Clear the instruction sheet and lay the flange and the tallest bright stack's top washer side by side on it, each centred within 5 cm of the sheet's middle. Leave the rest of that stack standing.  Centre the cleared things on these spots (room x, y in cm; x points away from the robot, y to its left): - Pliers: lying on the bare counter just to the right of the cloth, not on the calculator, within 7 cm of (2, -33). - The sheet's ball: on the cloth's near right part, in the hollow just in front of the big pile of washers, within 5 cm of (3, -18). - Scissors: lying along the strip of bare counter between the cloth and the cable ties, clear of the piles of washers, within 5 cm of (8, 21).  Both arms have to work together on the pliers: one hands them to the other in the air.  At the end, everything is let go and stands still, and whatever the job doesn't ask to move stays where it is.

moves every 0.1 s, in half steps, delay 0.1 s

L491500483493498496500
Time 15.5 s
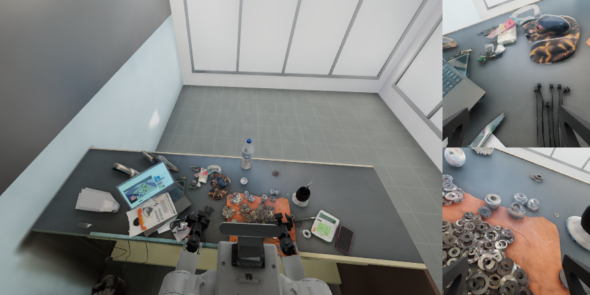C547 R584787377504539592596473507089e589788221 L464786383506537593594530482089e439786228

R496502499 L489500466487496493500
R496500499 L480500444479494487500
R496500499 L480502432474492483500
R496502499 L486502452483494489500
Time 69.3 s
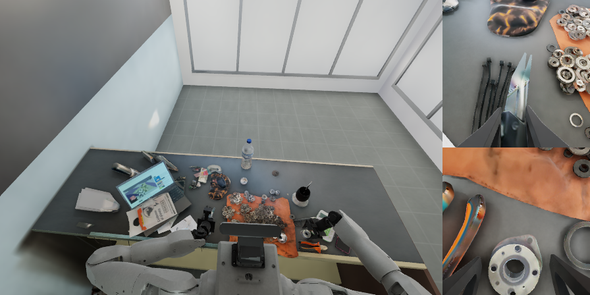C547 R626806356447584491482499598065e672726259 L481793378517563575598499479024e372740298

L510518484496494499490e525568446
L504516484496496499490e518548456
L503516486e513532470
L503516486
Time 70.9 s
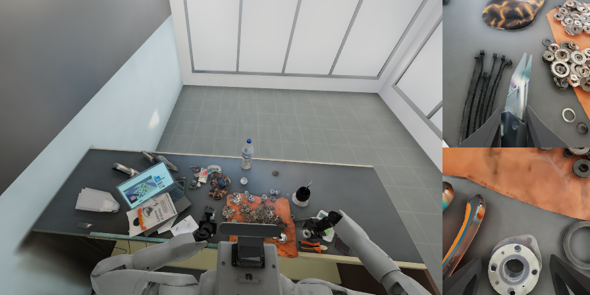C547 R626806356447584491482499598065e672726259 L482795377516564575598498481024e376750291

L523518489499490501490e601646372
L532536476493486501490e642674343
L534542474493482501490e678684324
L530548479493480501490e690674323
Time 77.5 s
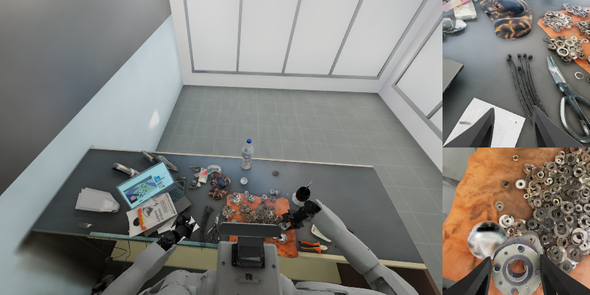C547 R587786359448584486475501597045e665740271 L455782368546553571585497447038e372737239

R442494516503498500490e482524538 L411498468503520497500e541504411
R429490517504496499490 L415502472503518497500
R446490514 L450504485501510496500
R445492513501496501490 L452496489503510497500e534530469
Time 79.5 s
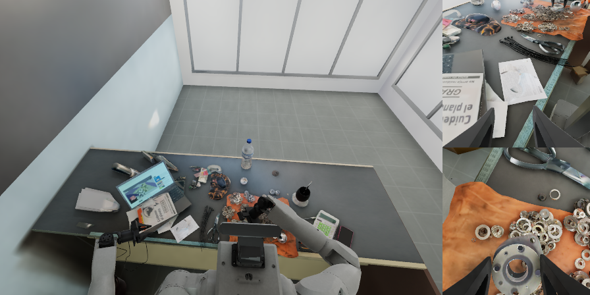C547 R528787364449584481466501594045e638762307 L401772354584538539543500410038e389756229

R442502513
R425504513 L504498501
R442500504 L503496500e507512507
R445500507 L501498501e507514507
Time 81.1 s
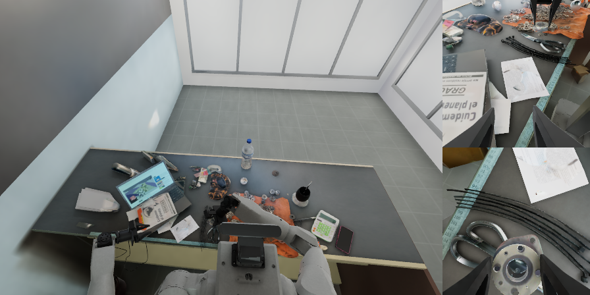C547 R482790368448584481466500594045e602771328 L400772354584538539542501409038e389757230

R438506506501498499490
R427508514
R442498507e438512506
R443500503e438514500
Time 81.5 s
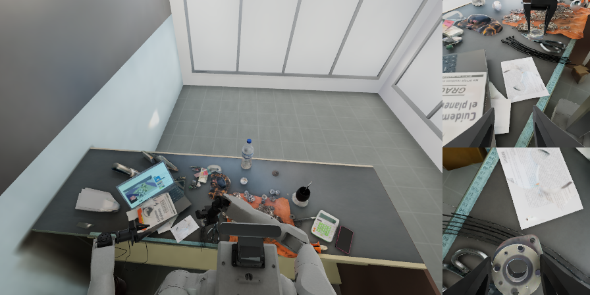C547 R469790369449584482465499594045e590772331 L400772354584538539542501409038e389757230

R436506502
R425514505
R442504499
R445506502
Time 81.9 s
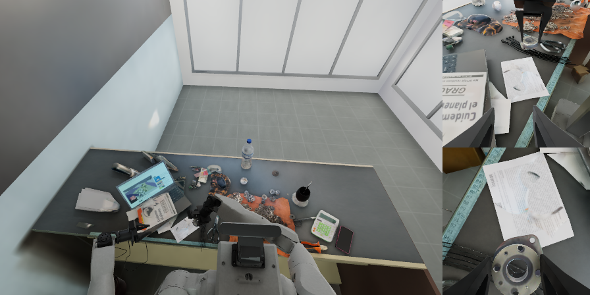C547 R459792369449584481465500594045e580773332 L400772354584538539542501409038e389757230

R446512506
R446520512e441506495
R451512504e445506493
R463508494
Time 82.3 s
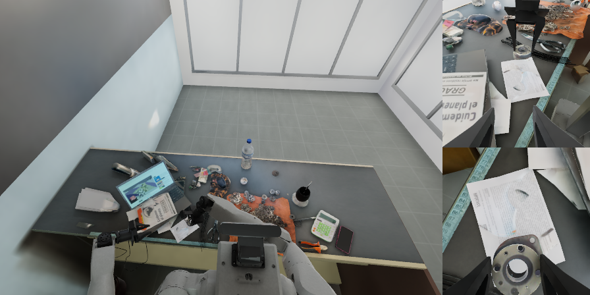C547 R448794371449584483466499594045e570774332 L400772354584538539542501409038e389757230

R480518494
R490524501
R496528504
R497524503
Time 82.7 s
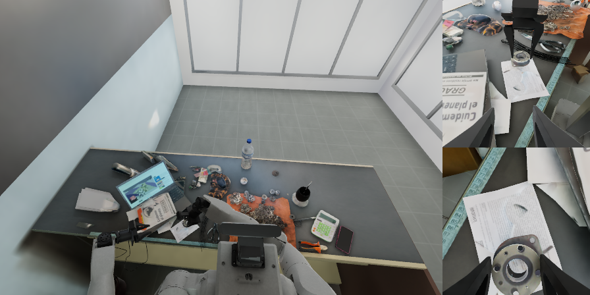C547 R445796370449584481465500594045e566774331 L400772354584538539542501409038e389757230

R494520500
R492518500
R492518500
R494518500
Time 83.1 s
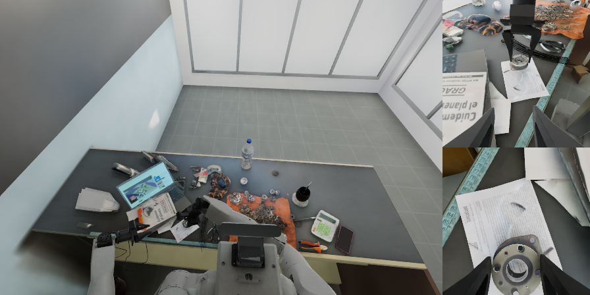C547 R444799371449584481465500594045e565775330 L400772354584538539542501409038e389757230

R497514500e490508490
R500508500e491506492
R499506496
hold
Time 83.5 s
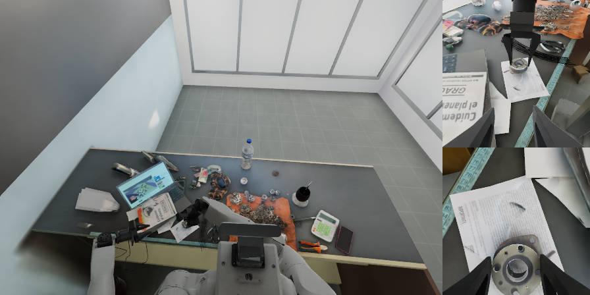C547 R443801370449584482465499594045e564776329 L400772354584538539542501409038e389757230

hold
hold
R501508499
R500512497
R501518496
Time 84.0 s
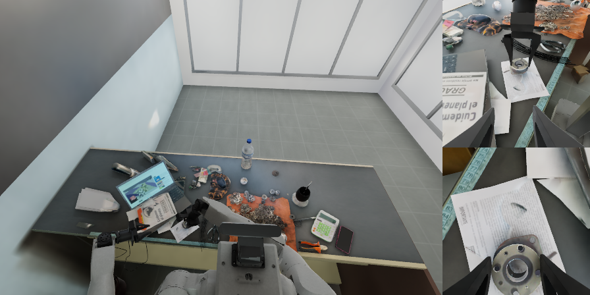C547 R443801370449584482465499594045e564776328 L400772354584538539542501409038e389757230

R504520496
R503518497
R503512500500500500518
R503508500501500499518
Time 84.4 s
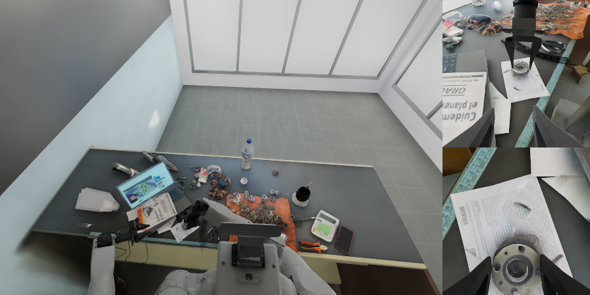C547 R443804369449584481465500594046e564777327 L400772354584538539542501409038e389757230

R503506500500500497517
R503504503
R503504503
R503506503
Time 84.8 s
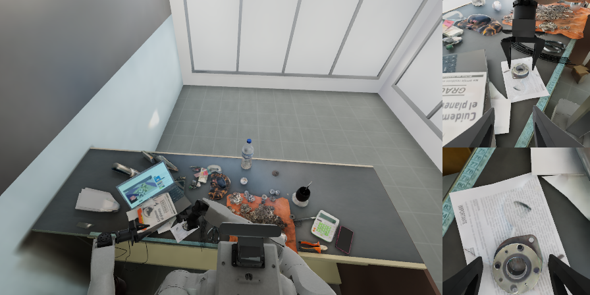C547 R443804370449584481465500594062e564777327 L400772354584538539542501409038e389757230

R501504501
hold
hold
hold
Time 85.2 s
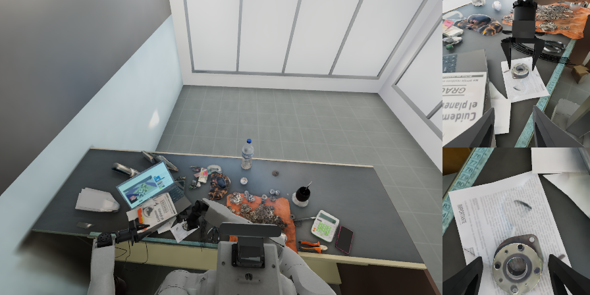C547 R443804369449584481465500594062e564777328 L400772354584538539542501409038e389757230

hold
R503472503
R504444501501502499500
R534426514503502497491
R562422528504500496492
R584454538504502496495
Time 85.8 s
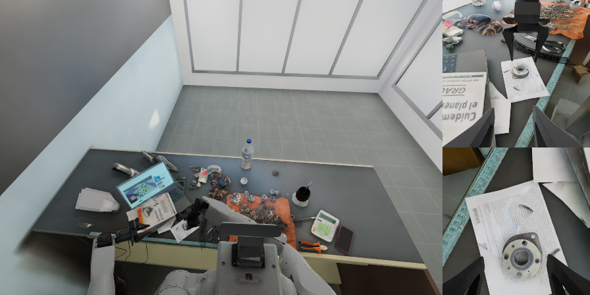C547 R448793369451585481464501593053e568774331 L400772354584538539542501409038e389757230

R585484542504504496500
R579500528501502496500
R551506508
R548496511500500497490
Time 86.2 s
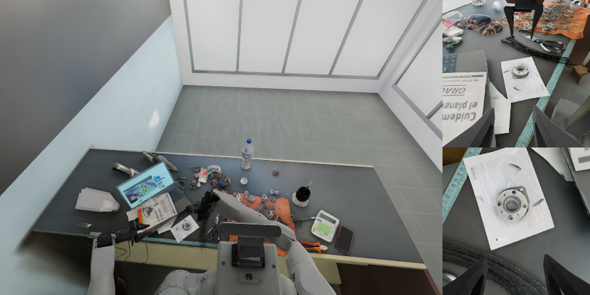C547 R461791377453587484468500595053e578771334 L400772354584538539542501409038e389757230

R557492517500500497490
R571490522501498499494
R554496525
R554500520500502497500
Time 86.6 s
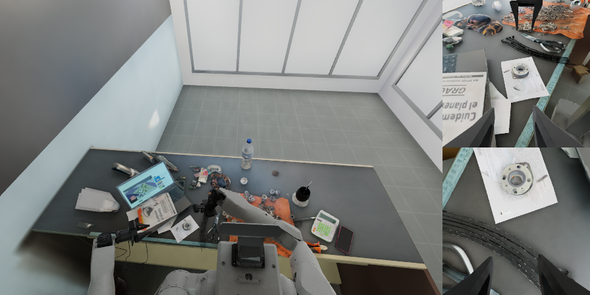C547 R472790380455588485467500594042e586770335 L400772354584538539542501409038e389757230

R557496517
R568492520500500497500
R554498520e548478508
R555496521503502497490e550474510
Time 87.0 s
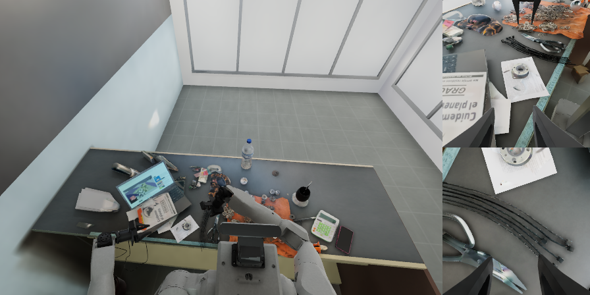C547 R482790384456588484468501595042e594768334 L400772354584538539542501409038e389757230

R561492524503500497490
R571492525503500497493
R552498518
R552498518
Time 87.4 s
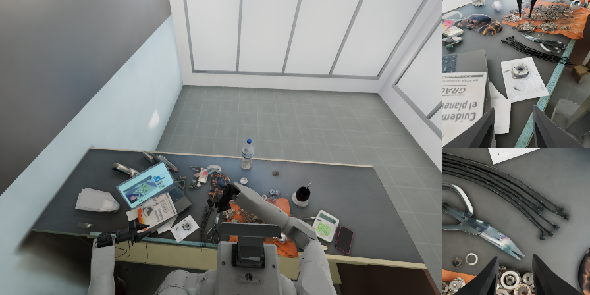C547 R495789389458590487470499595032e604764335 L400772354584538539542501409038e389757230

R557494517500498497500e550470504
R571496520e558464504
R557494525
R557492528503508494500
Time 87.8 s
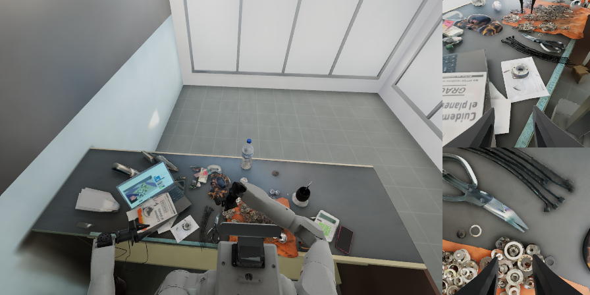C547 R504789391460590485468501595032e611760335 L400772354584538539542501409038e389757230

R558496521501510490500
R569498521501512487500
R552498518501508493500e540468503
R554498520501510493500e541464504
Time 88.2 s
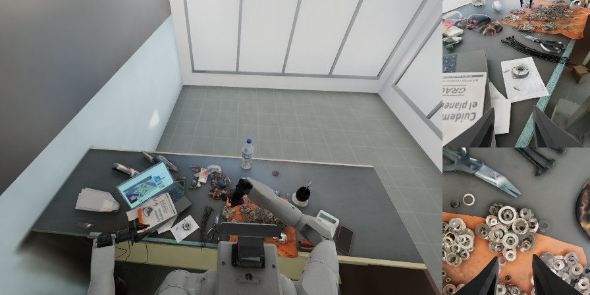C547 R515788396464593489474501597032e617756335 L400772354584538539542501409038e389757230

R561494524501512490500
R574494528501514487500
R551494520503510492500
R552496518501510490500
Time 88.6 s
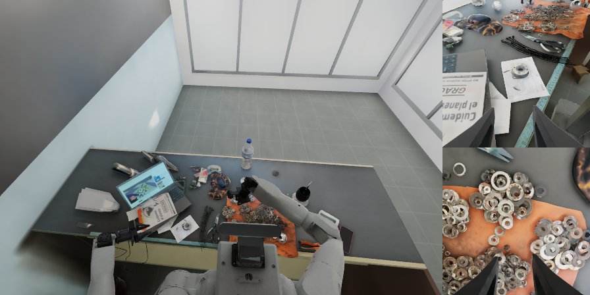C547 R526788400469595492482502598032e624750335 L400772354584538539542501409038e389757230

R559498520500512489500
R572498524501514487500
R554498520501510493500e533466498
R555500521500512492500e531464500
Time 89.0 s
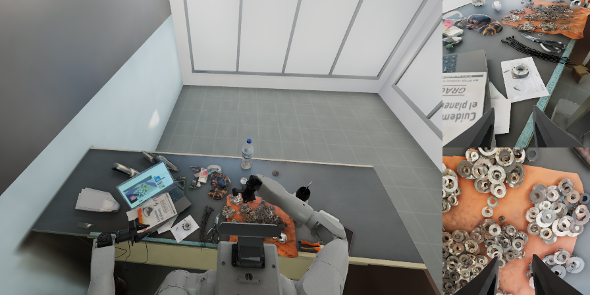C547 R538788404476597495490502599032e630746334 L400772354584538539542501409038e389757230

R562494525501514490500
R574494531501514487500
R554496520501510490500
R555498521503512492500
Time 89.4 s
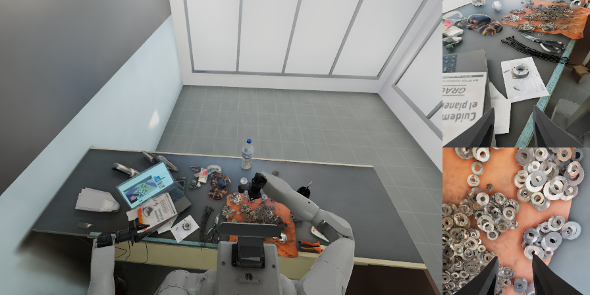C547 R547787408481598497497502600032e634741334 L400772354584538539542501409038e389757230

R559500520501512490500
R571502522501514487500e525466497
R554498520500510492500e523468500
R552492524501512493500
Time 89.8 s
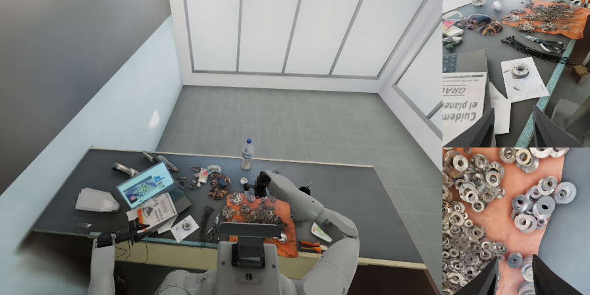C547 R558789411489599499505502600032e638737333 L400772354584538539542501409038e389757230

R552496524503512492500
R552502521501512490500
R550506515500510492500
R533504510500506494500
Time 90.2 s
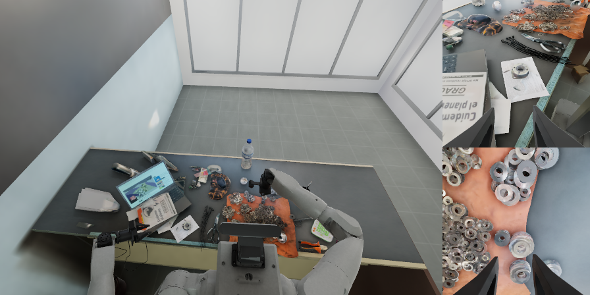C547 R567788415494600501513500599032e641734332 L400772354584538539542501409038e389757230

R516510504
R506518500
R504522499e500498500
R501522499e501498501
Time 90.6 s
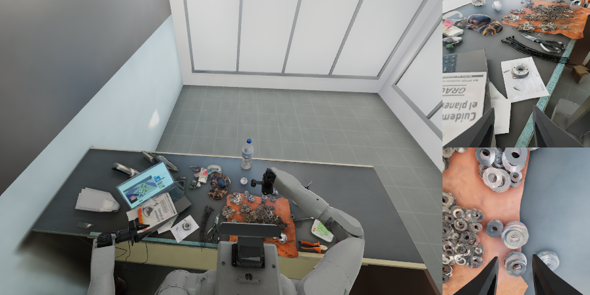C547 R571790417496600502515499599032e641733332 L400772354584538539542501409038e389757230

R501520496
R503512503
R500512503
R500514500
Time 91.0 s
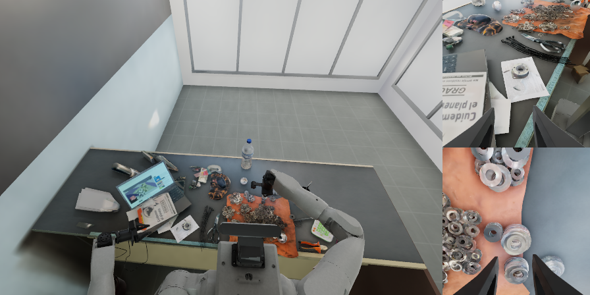C547 R572793417497600502515499599032e641734332 L400772354584538539542501409038e389757230

R499512496
R497508494
R497504497
R497504497
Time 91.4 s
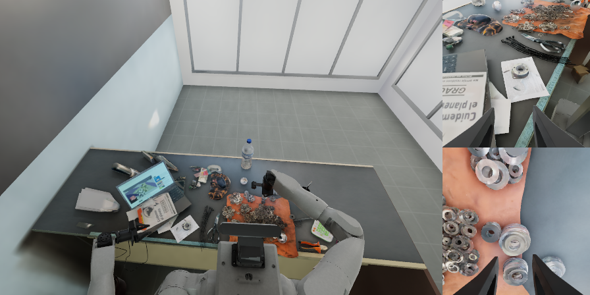C547 R572795417497600501515499599032e641734332 L400772354584538539542501409038e389757230

R497502497
R497502497
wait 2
R497508500
R497512500
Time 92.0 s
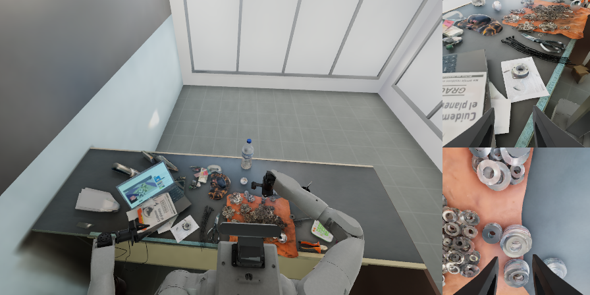C547 R572795416497600501515499599032e641734331 L400772354584538539542501409038e389757230

R496512499
R499514499
R500514500
R500516500
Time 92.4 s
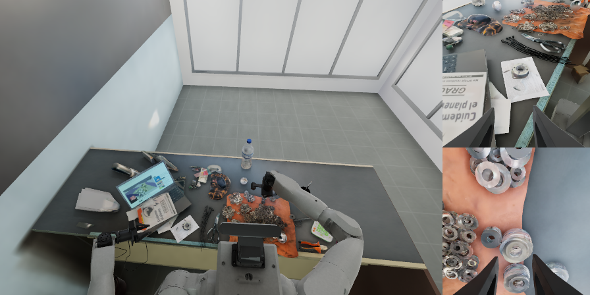C547 R572798416497600501515499599032e641735331 L400772354584538539542501409038e389757230

R499514499
R499508499
hold
hold
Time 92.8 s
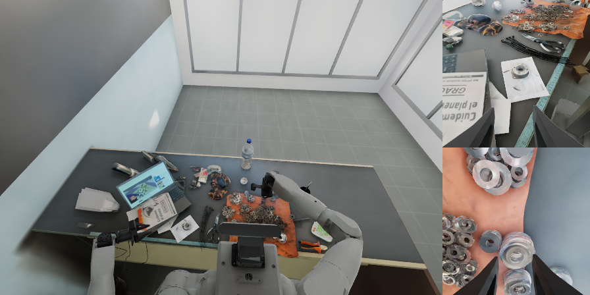C547 R572799416496600501515500599032e640736331 L400772354584538539542501409038e389757230

hold
R501502501
R503504500
R503506500
R501508499
R504510499
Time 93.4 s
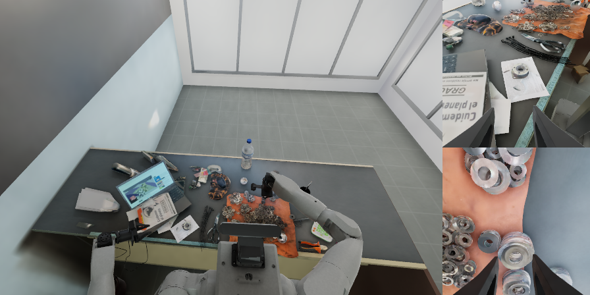C547 R572800416497600501515499599032e640737331 L400772354584538539542501409038e389757230

R503510500
R501508499
R501508499
R500506500
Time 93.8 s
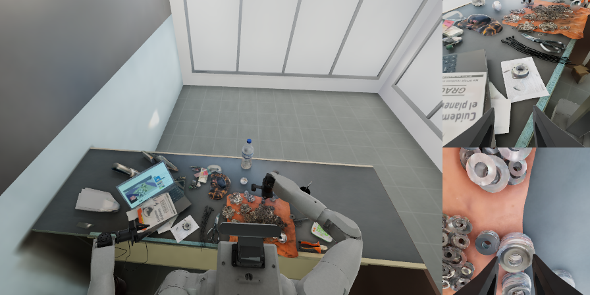C547 R573801416497600501515499599032e640737331 L400772354584538539542501409038e389757230

R500506500
R500506500
R500506500
R500506500
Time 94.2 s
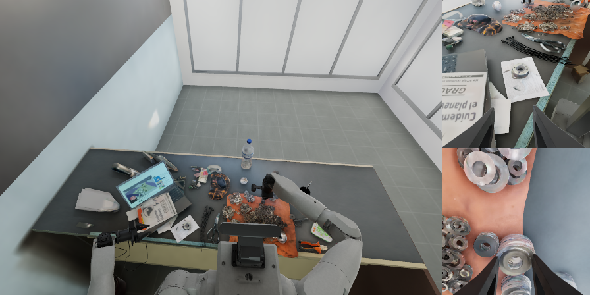C547 R573802416497600501515500599032e640738330 L400772354584538539542501409038e389757230

R500506500e496514496
R501506499e494514494
R500510494
R500510494
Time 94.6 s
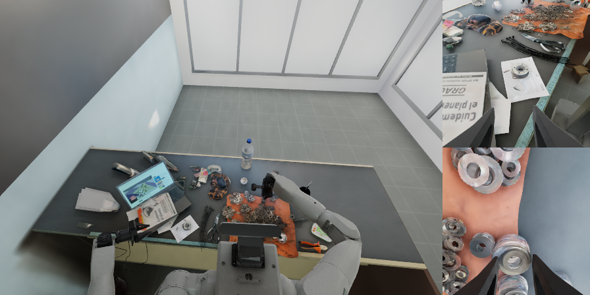C547 R573802417496600502515498599032e640739330 L400772354584538539542501409038e389757230

R500500500
hold
hold
hold
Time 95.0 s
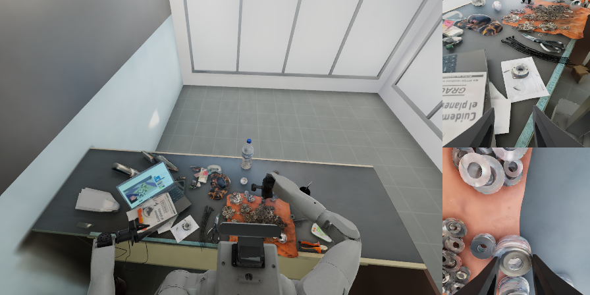C547 R573803417496600502515499599032e639739330 L400772354584538539542501409038e389757230

R500502500500500500494
R500502500500500500494
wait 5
R500500500500500500507
hold
hold
R500484500
R500468500
R503456500
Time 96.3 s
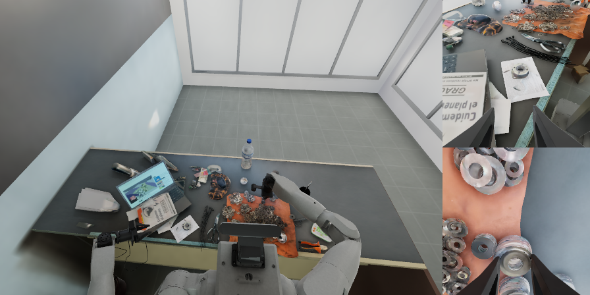C547 R572802417496600501515500599029e640739330 L400772354584538539542501409038e389757230

R500448503
R504462504
R506478506
R504492501
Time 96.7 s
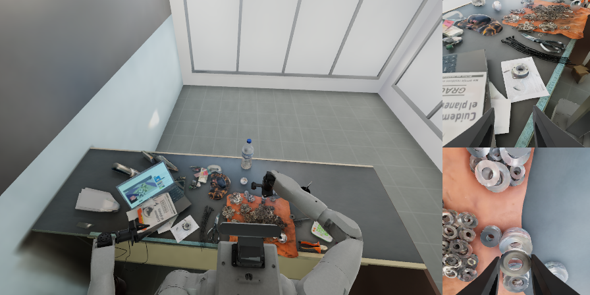C547 R572796417496600501514499599029e641736331 L400772354584538539542501409038e389757230

R504496499
R503496497
R503496497
R503496500
hold
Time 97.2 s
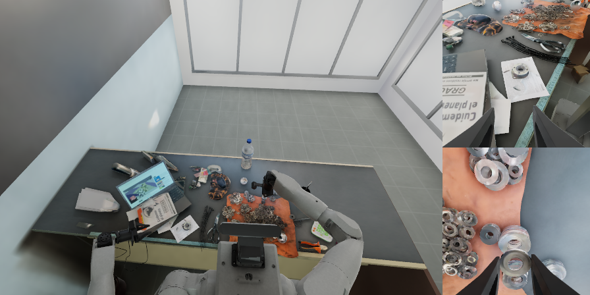C547 R572796417496600501515500599029e641736331 L400772354584538539542501409038e389757230

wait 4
R472498489500494500500
R446496478500486500500
R426494472500480500500
R415494472501478501500
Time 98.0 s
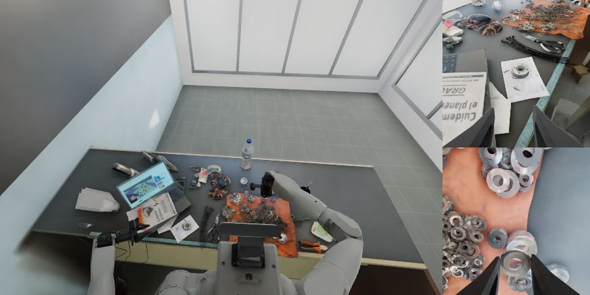C547 R566795413497600500509500600029e639736332 L400772354584538539542501409038e389757230

R416492473501480501500
R445494482501486501500
R446494483501486501500
R438496480500484500500
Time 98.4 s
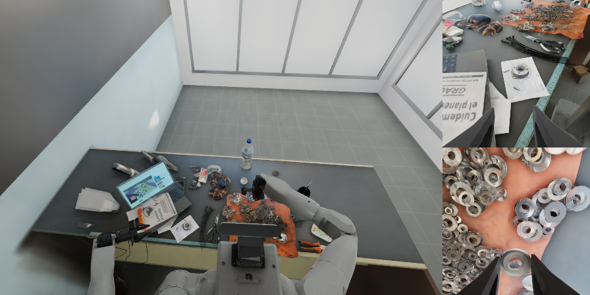C547 R555795409496600500499499600029e636737335 L400772354584538539542501409038e389757230

R426492475500482500500
R436492479501484501500
R438492480501484501500
R439496479500484500500
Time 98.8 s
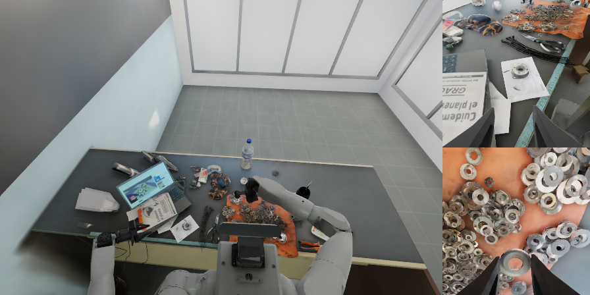C547 R543793405496600500489499599029e631737339 L400772354584538539542501409038e389757230

R428494476500482500500e466490531
R438494480501484501500e473488527
R438488483501484501500
R435488483501484501500
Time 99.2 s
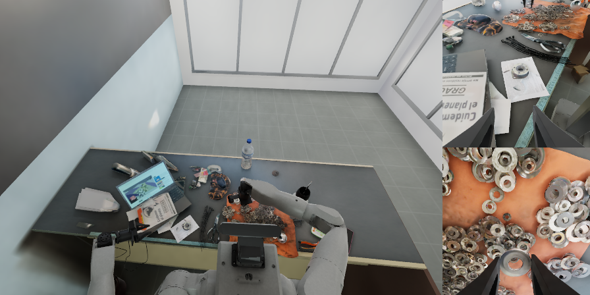C547 R533794400497600499478500598029e626736343 L400772354584538539542501409038e389757230

R426492478501482501500
R441496478501486501500
R442498476499484501500
R436498476500482500500e461490528
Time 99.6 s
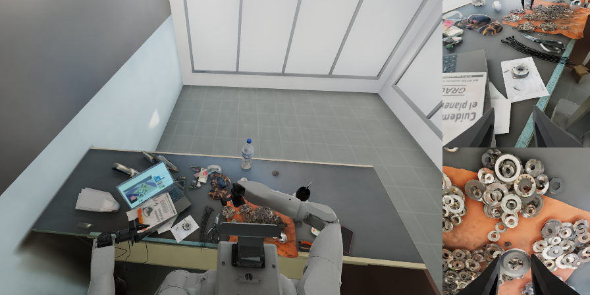C547 R521792396496600499469500595029e619736348 L400772354584538539542501409038e389757230

R425496476500480500500e451486533
R439492482501486501500
R438492483501488501500
R438498480501488501500
